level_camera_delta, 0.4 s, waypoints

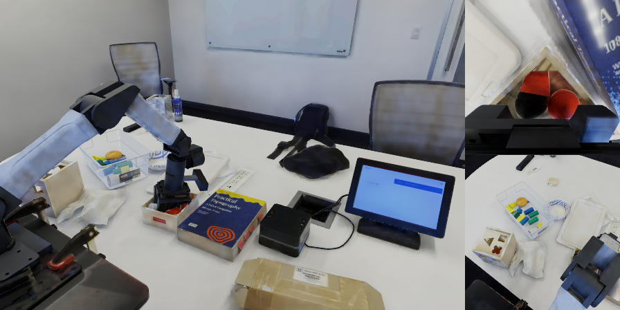R -243 579 773, -20 98 1, 38 8 -92, 39. Camera 615, 0 44 90, 100 0 0

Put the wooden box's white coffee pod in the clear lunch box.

R506482504501499499490
